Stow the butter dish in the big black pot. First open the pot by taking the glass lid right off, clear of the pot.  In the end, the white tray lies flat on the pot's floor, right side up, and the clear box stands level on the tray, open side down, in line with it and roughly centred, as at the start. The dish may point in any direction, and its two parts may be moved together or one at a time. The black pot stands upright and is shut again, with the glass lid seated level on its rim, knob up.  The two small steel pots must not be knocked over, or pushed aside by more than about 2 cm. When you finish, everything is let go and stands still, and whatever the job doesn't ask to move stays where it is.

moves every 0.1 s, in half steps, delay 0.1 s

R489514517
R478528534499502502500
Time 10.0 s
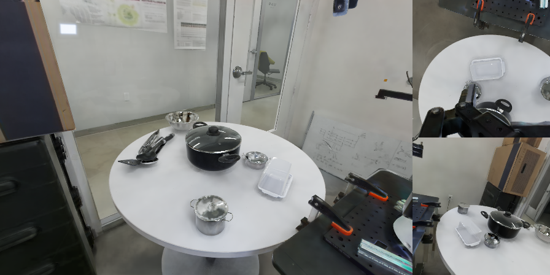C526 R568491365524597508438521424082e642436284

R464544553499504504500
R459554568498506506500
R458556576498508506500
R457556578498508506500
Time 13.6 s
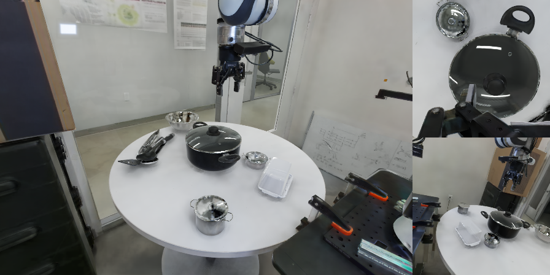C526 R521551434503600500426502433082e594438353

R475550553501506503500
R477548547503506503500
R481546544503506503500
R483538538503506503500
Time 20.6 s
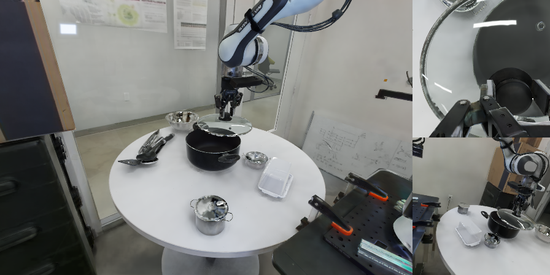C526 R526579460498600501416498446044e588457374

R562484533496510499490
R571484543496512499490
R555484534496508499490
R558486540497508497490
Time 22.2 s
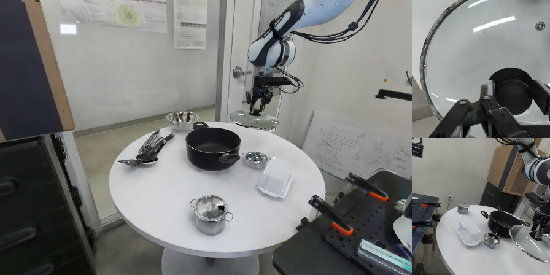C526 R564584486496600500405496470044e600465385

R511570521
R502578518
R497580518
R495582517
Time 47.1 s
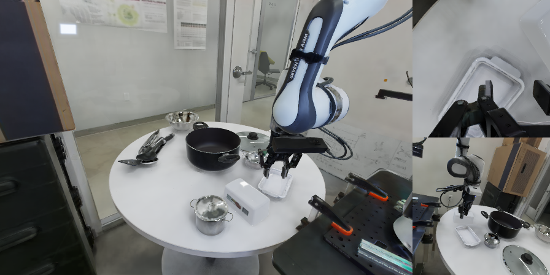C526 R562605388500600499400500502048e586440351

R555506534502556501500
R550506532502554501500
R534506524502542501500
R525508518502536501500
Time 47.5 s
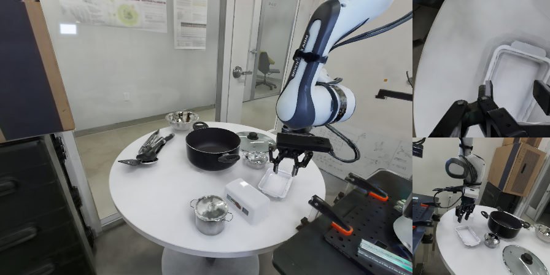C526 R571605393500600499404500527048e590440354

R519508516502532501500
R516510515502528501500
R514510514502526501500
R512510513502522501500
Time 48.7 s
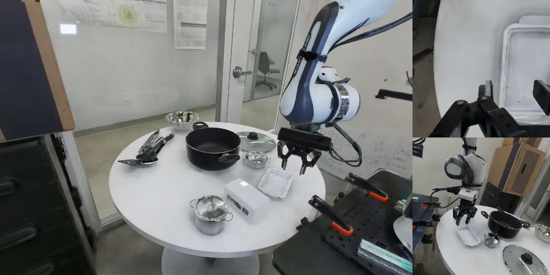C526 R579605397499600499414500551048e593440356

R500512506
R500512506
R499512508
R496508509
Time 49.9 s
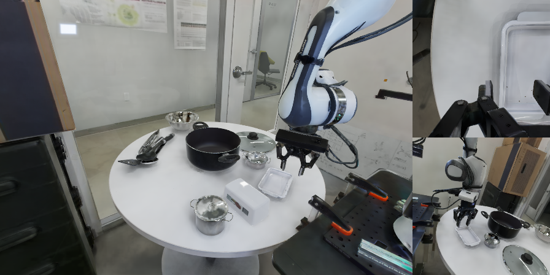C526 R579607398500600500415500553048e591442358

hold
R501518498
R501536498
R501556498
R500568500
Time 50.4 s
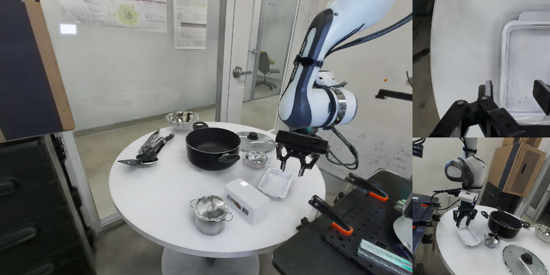C526 R579609398501600500415500553048e591443360

R499568504
R498558506
R495548507
R493540506
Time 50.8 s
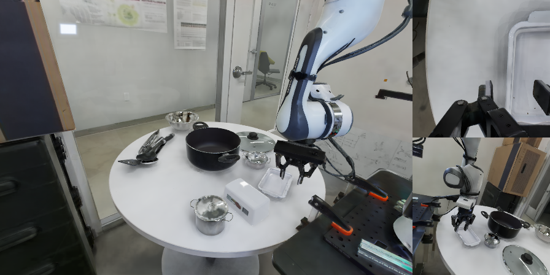C526 R580617397501600500416501554048e589450367

R493532506
R494526504
R494524504
R494524504
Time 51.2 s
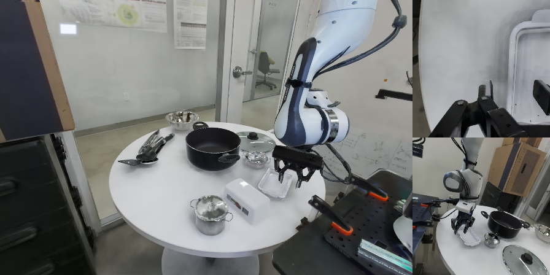C526 R579621397501600500416501554048e588454371

R496524505
R497524503
R497518503
R497512503
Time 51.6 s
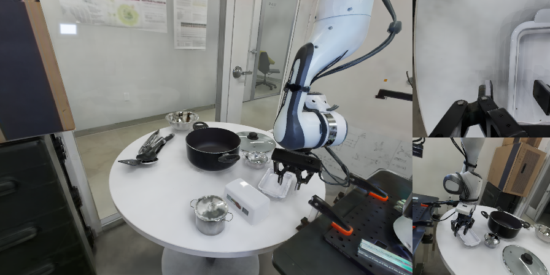C526 R579624398502600500416501554048e587456373

R495508502
R495504502
R495504502
R499502502
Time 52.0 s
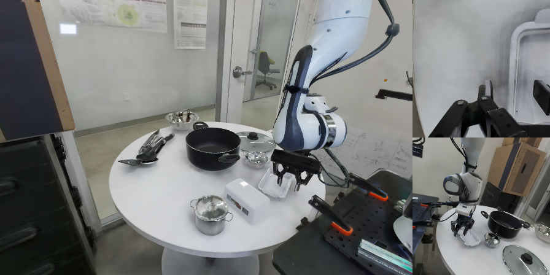C526 R579625398501600500416501554048e588457374

R501502503
hold
hold
hold
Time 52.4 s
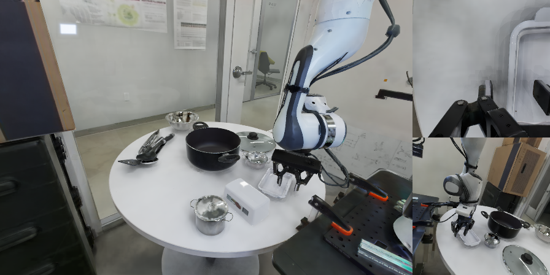C526 R579625398500600500416500554048e589458375

R499500497500500500460
R498500499500500500460
R500500500500500500460
R502500501500500500464
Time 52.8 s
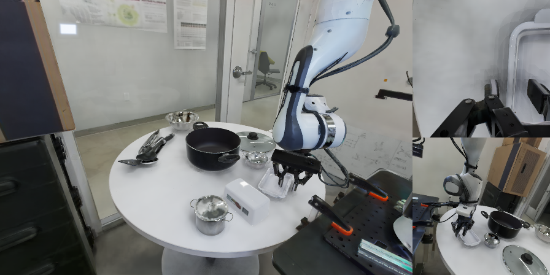C526 R579625398500600500415500553031e589458375

R502500501500500500473
R502500501500502500483
R502500501500502500488
R502500501500502500488
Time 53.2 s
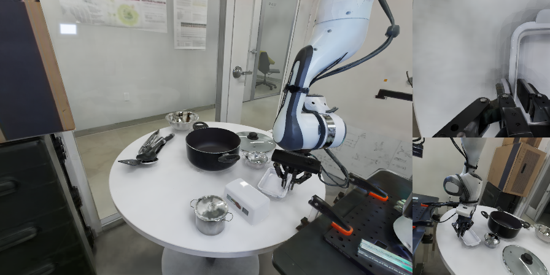C526 R579625398500600500415500553012e589457375

R500500500500500500488
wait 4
R501474498
R501450498
R501404498
R502362494
R497330490
R495356481
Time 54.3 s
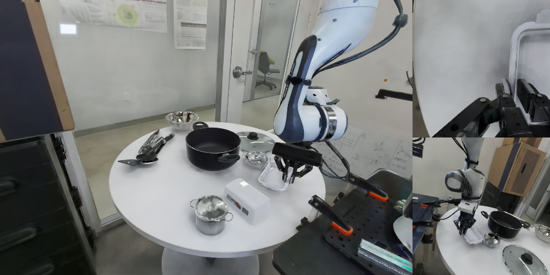C526 R580617401501600501415500553012e589451368

R487352473
R479360477495492502490
R475358488495480502490
R457362500494470504490
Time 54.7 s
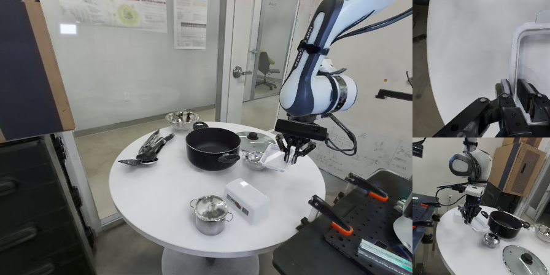C526 R578598404502600503412500548012e593437350

R447366509494464504490
R443390521493462502490
R440410532494460500490
R456440526494468498490
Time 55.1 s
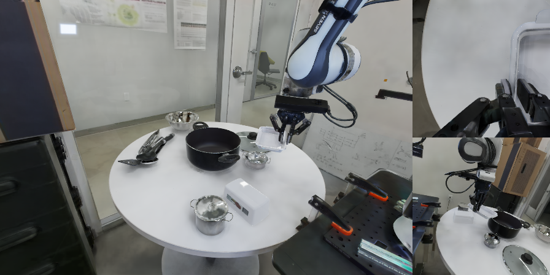C526 R570581409499600502405498530012e604430340

R453468533495464496490
R448488540495460496490
R455500534495466496490
R447514542495468496490
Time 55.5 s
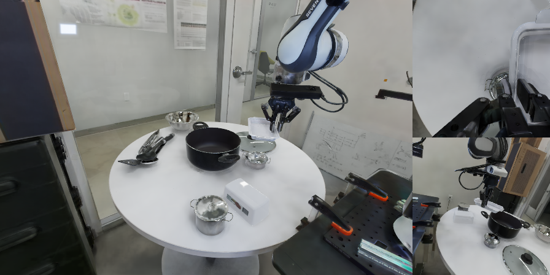C526 R562574415498600503401498512012e604430339

R441524548493470495490
R436528554493468495490
R431530561493466495490
R430532565495464496490
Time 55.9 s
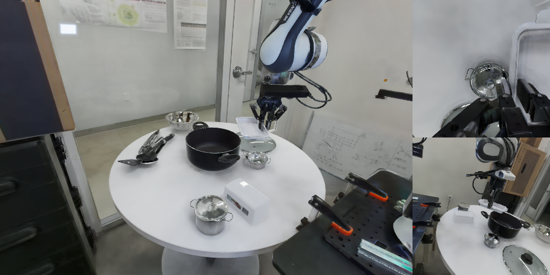C526 R554577422498600503400498495012e596434344

R435532561495466496490
R434532560493466495490
R431530561493464495490
R434526560494468498490
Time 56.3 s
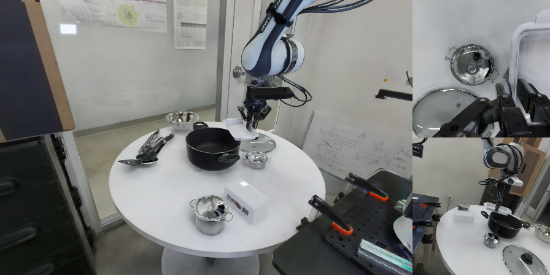C526 R545581431499600503403500477012e587440351

R431526561494466498490
R430528563494466498490
R432526559494466498490
R435524556494468498490
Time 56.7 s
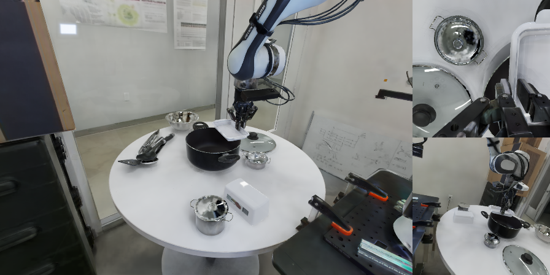C526 R536585440499600503408500460012e581448358

R442522550494472498490
R448518544494476498490
R455514538494478498490
R464508531495482496490
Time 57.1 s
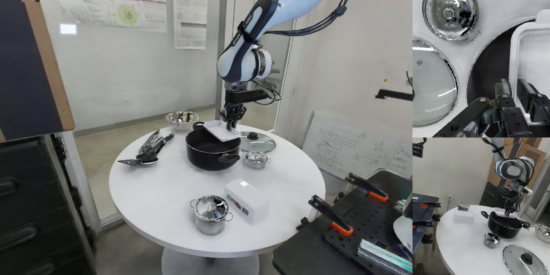C526 R528589448498600502415500448012e577455364

R469504524495484496490
R475502520497488497490
R479500515497488497490
R482500514497490497490
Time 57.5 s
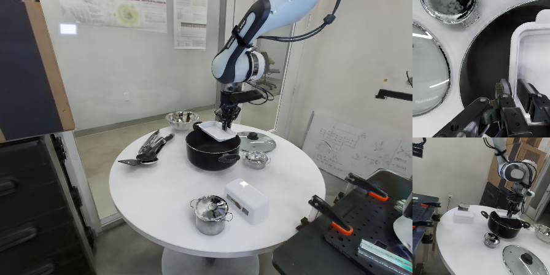C526 R524591452498600501419499442012e576459367

R482498512498490495490
R482498512498490495490
R486496508498492495490
R492494505496494494490
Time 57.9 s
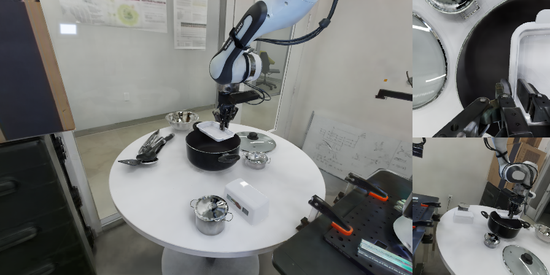C526 R521592454497600501421499439012e575462368

R497494501496496494490
R498492499498496495490
R498492499498498495490
R499490497498498495490
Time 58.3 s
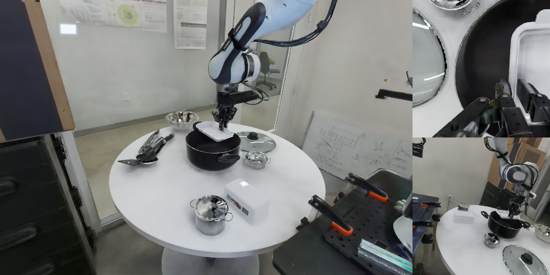C526 R521592454498600501422499438012e574463369

R499492497
R498494499
hold
hold
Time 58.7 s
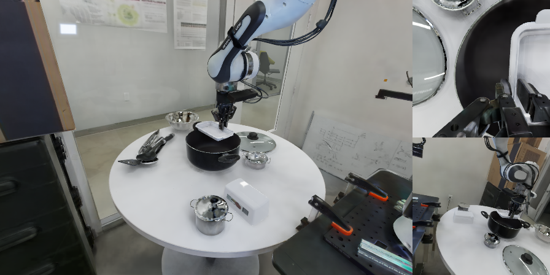C526 R521591454499600500423500436012e574463369

hold
hold
hold
R499526497
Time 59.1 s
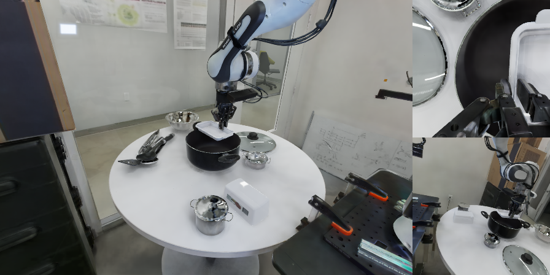C526 R521591454500600500423500437012e574463369

R499550497
R498576499
R496594505
R494596510
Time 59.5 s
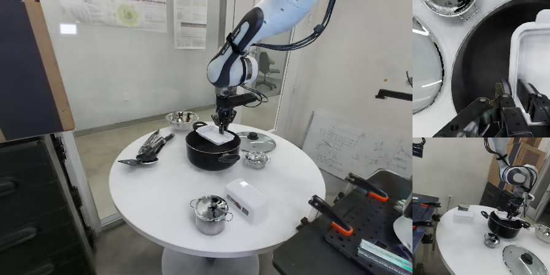C526 R521597452501600498422500437012e573466370

R490594513
R490584515505500504490
R488570515505500504490
R488556515505500504490
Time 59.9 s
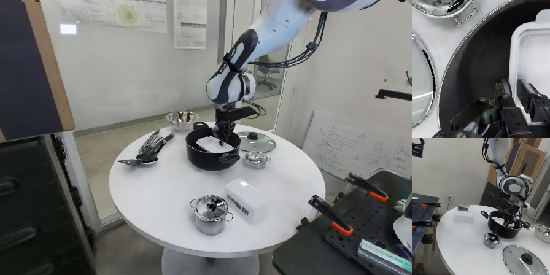C526 R522611452502600498423500437012e571474374

R488538515505500504490
R490530515506500507490
R490526515506500507490
R493524512504500506490
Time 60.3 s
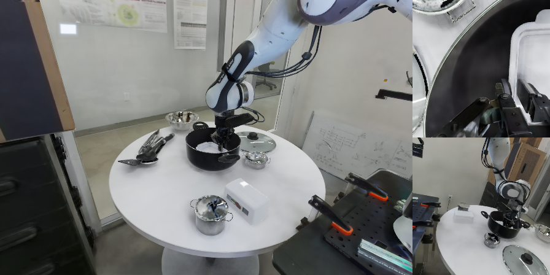C526 R521618452502600498423500437012e570479376

R493524512505500504490
R491520512505500504490
R491520512505500504490
R492520510505500504490
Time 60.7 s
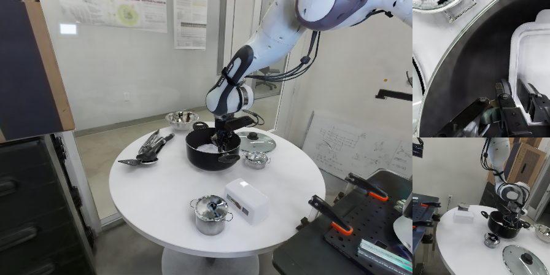C526 R521621452502600498423500437012e569481377

R492518510505500504490
R492512510505500504490
R492508510505500504490
R492504510507500505490
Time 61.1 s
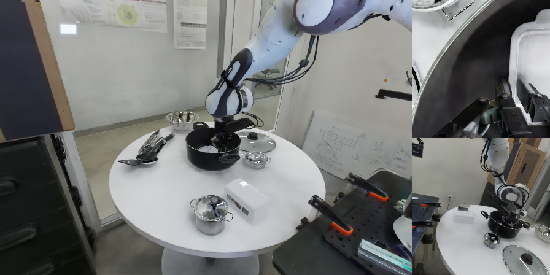C526 R521623452502600497423500437012e569483377

R494502510507500505490
R494502509505502504490
R496502505
hold
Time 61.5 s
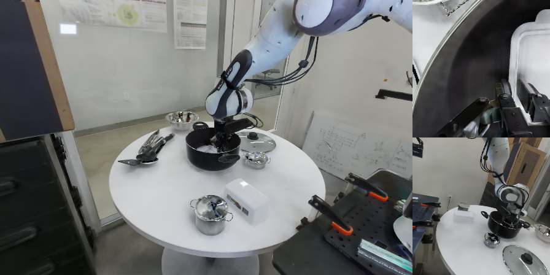C526 R521623454501600499423500437012e569484377

hold
hold
hold
hold
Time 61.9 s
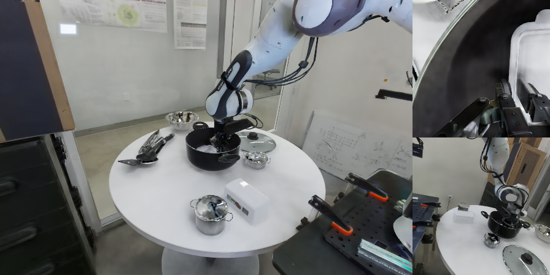C526 R520623454500600500422500437012e569484377

hold
R501500498500498500518
R503500499500498500518
R503500499500498500518
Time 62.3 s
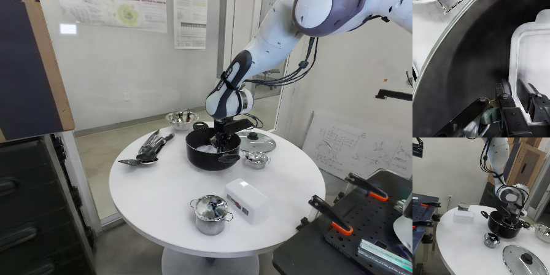C526 R520623454500600500422500438016e569484377

R503500499500498500510
R503500497
hold
hold
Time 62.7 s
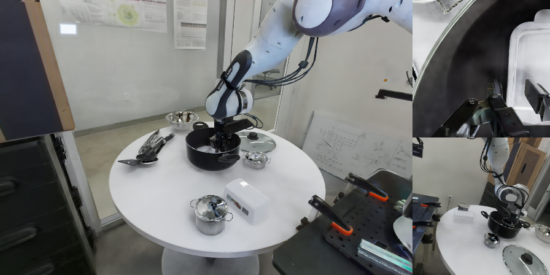C526 R520623454500600500422500438030e569484377

hold
hold
hold
hold
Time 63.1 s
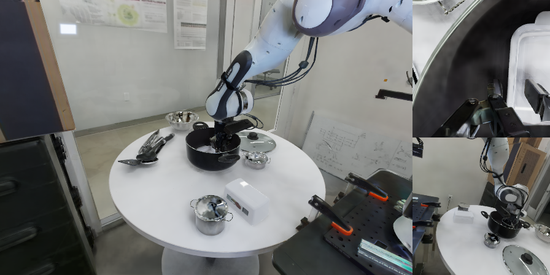C526 R520624454500600500422500437030e569484377

hold
R500470500
R500444500
R501402498
R505368493
R514358465
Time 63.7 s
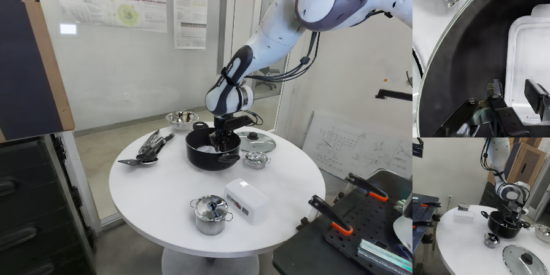C526 R519617456498600502422500437030e570480376

R522360438495500496500
R533394410493500495500
R538428390494500493500
R542454388494502493500
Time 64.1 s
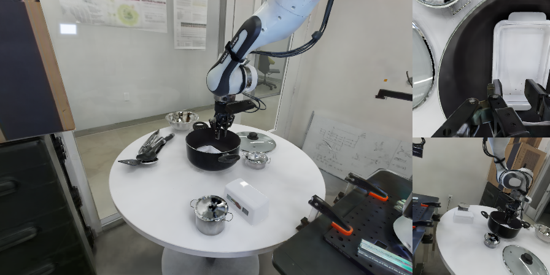C526 R519600450497600501423499436030e573466370

R542470388498504495540
R540476393500506496540
R537478394501506496540
R529478419501506496540
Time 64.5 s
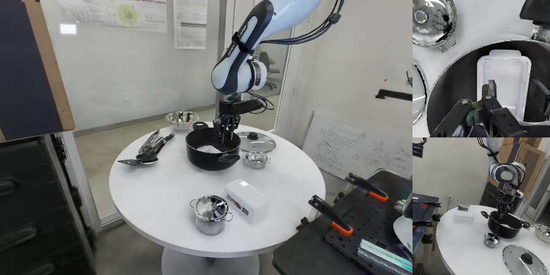C526 R523597435498600499423498436045e575456363

R529480421503506497532
R528482418503506497523
R529484410503506497514
R524484428503506497505
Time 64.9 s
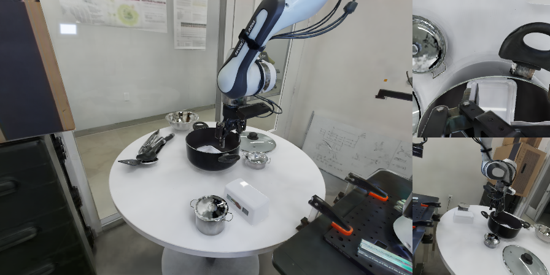C526 R526596422499600499423498436079e577450357

R523484425503506497500
R524484423503506499500
R527486414
R522486431
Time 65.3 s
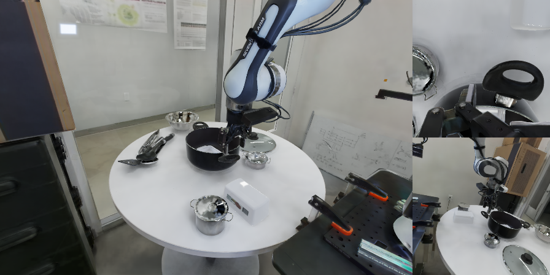C526 R529596410499600499422499437082e578446352

R519494428
R516502425
R518510415
R512508430
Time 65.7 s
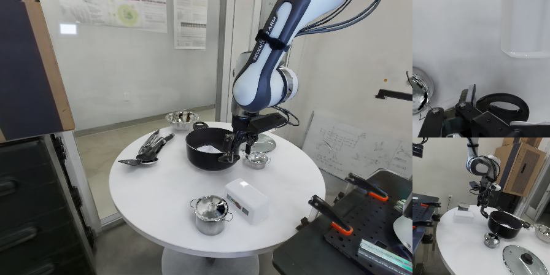C526 R532598399499600499422499437082e580443348

R510510431
R508508436
R507508438502506501500
R505508444502506501500
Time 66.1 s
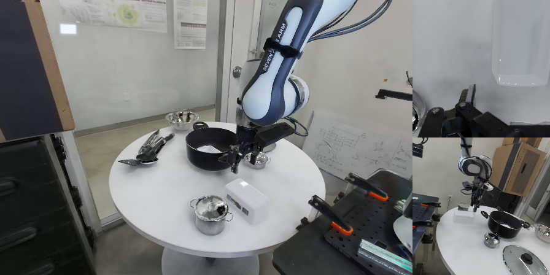C526 R535601389500600500422500437082e579442346

R501504453500506500500
R498502461
R496500471499506502500
R494498476501506503500
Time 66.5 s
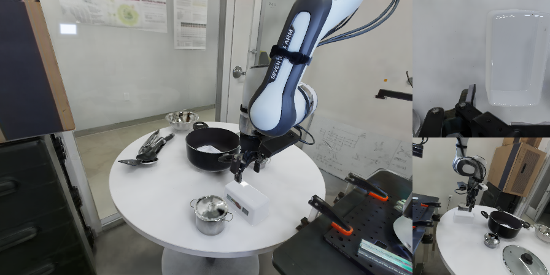C526 R537604382501600500422500437082e578442344

R494498478501506503500
R494498478501506503500
R492500477499506502500
R492500477499506502500
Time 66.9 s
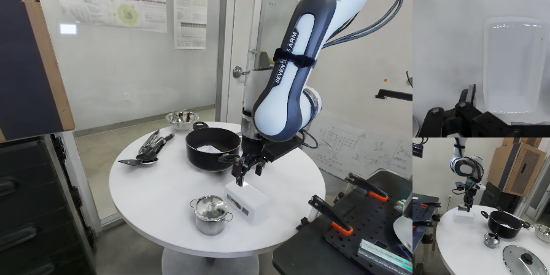C526 R537604379500600500422500437082e577442344

R491498484499506502500
R489496489500506500500
R490496494500506500500
R489494496499506502500
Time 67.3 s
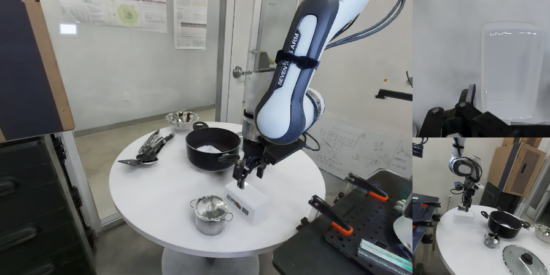C526 R538605377500600500422500437082e577442343

R490494498499506502500
R489494500499506502500
R489494500
R491496501
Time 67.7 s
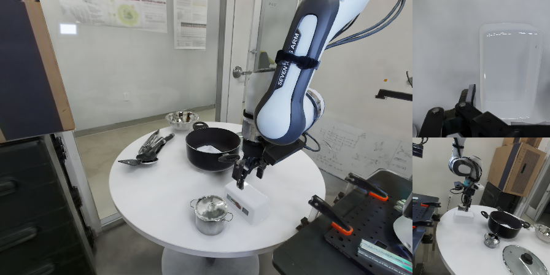C526 R537605377500600500421500439082e577442343

R493496502
R495498502
hold
hold
